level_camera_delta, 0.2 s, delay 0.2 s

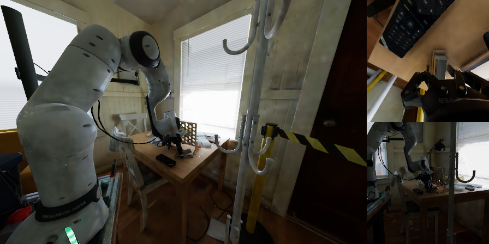R -7 421 733, 27 96 4, -14 0 99, 62. Camera 439, 0 22 98, 100 -2 0

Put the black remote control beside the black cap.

R490418490500527502506
